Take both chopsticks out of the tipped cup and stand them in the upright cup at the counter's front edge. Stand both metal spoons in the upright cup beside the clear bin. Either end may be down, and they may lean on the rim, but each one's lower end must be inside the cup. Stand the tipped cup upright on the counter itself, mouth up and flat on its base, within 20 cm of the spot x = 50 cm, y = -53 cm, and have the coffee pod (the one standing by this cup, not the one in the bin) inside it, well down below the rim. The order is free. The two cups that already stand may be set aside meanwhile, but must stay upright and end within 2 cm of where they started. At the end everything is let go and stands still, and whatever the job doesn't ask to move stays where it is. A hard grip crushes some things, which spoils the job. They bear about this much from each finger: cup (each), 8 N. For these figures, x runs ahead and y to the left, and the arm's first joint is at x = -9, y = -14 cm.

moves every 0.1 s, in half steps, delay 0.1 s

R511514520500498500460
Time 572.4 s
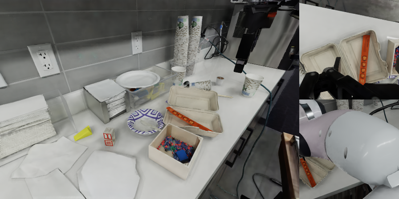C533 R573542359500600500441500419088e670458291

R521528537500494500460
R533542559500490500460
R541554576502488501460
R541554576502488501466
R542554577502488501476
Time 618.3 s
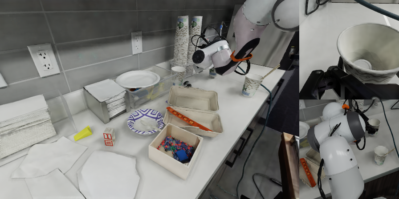C533 R618588496561540568574501433078e607494359

R498530506498496506500
R498530506498496506500
R498526506498496506500
R498520506498496506500
R498516506498496506500
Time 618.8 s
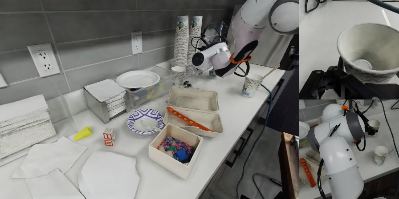C533 R618590496561540569574501433078e606496360

R498514506498496506500
R499514504498496506500
R499512502
R499508502
R498506499
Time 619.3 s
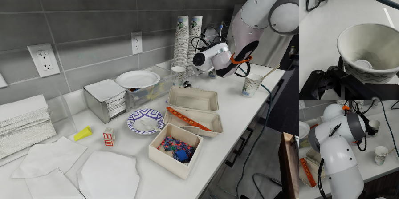C533 R618592497559541569575503434078e606496361

R497504497
R497502497
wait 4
R501498498500500500510
R501498498500500500510
R499498496498500499508
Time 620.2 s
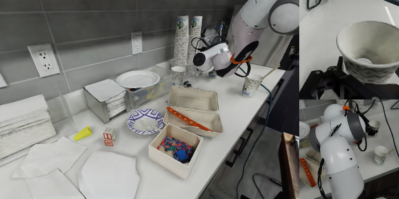C533 R618592497559542570576503435084e606496361

R498498493
R490496485
R484494475495500503500
R474490461492502506500
R467486449488504511500
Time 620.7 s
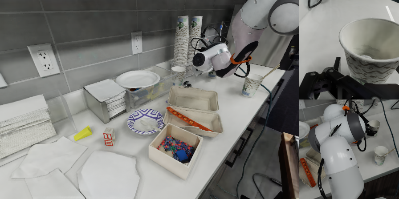C533 R616593497558542570576503435088e606496361

R464480436482506520500
R465474425474510526500
R464472421470512533500
R464472421466514538500
R466478424467516543500
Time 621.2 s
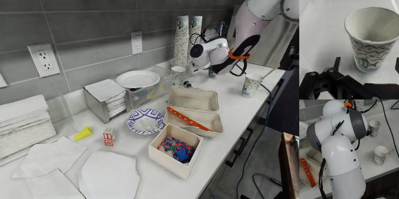C533 R607591489553556564573508432088e609489357

R465486427468518545500
R462494431470520546500
R459502434473522544500
R458506436473524544500
R458508438473526542500
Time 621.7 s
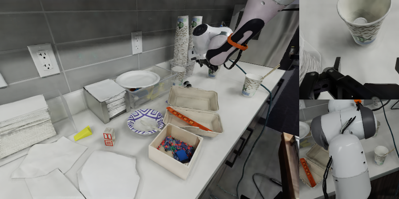C533 R598589480541578548560517422088e617482355

R457508440473526542500
R456506442475526543500
R456504444475524543500
R455504446475524543500
R455504446475524543500
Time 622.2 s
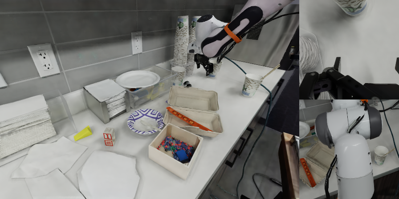C533 R588590473523592532540521411088e621480356

R454504443475524543500
R454504443477524545500
R452504442477524545500
R452502442477524545500
R452502442478522546500
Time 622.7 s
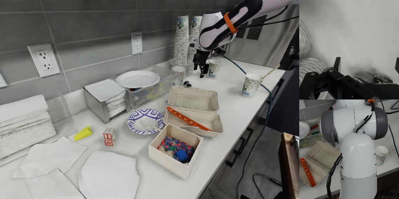C533 R578592466501598518517517403088e625478357

R453502445480522546500
R457502448483522543500
R470502458489516532500
R476500462490512528500
R479500465491510524500
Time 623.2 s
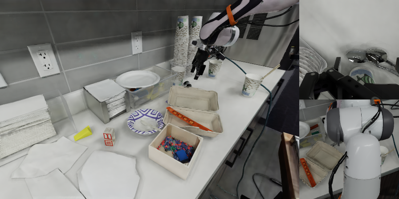C533 R570592460479597509500509400088e629477357

R480498467491510523500
R485498471492508521500
R493498475496506515500
R495498476496506515500
R493500475496506515500
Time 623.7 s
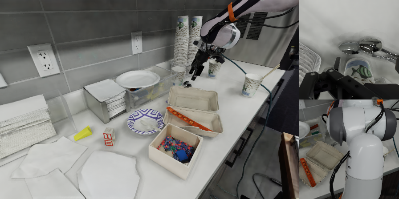C533 R565593456468595506492503400088e631477357

R491500474496506515500
R493498475498504514500
R498498479499502510500
R503498482500500508500
R506498485
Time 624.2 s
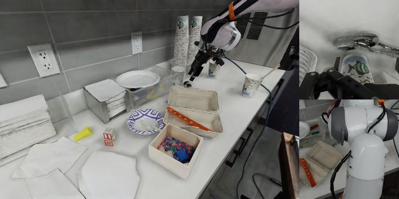C533 R563593455461592505488500401088e632477358

R506498485
R506498487
R506498487
R506498487
R507496491
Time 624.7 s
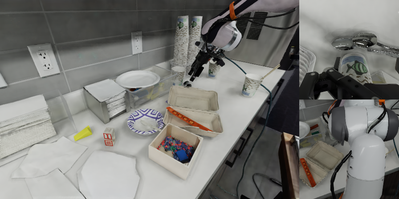C533 R563593454460591505488499401088e633476357

R504498495
hold
hold
hold
hold
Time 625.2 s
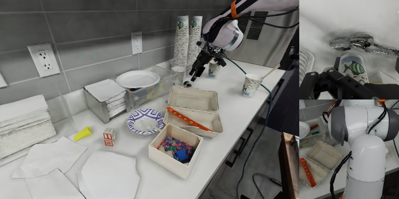C533 R564592452459591505488500401088e633475356

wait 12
R498508501501502498460
R498516501501502498460
R498526501499504498460
R498536499499506496460
R500540500499506496460
